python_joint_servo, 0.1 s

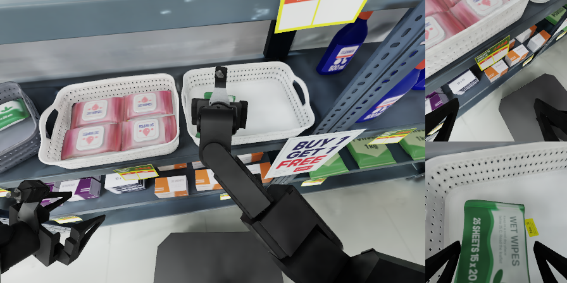R joints -15 -8 41 -94 19 -44 72, 559 0 55, 75 -8 -66, -10 -100 1, 90. L joints 7 -90 -81 138 55 34 5, 299 292 61, 62 -34 -71, -50 -87 -1, 93. Torso joints 40. Base. Camera 219 25 466, 50 -1 -87, -1 -100 0
right.servo_j([-0.262, -0.145, 0.718, -1.645, 0.325, -0.773, 1.250])
right.gripper.move(0.090)
left.servo_j([0.124, -1.565, -1.407, 2.407, 0.954, 0.594, 0.080])
left.gripper.move(0.093)
torso.move(0.040)
base.move(0.000, 0.000, 0.000)

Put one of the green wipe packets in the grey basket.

right.servo_j([-0.262, -0.145, 0.718, -1.636, 0.316, -0.776, 1.235])
left.gripper.move(0.095)
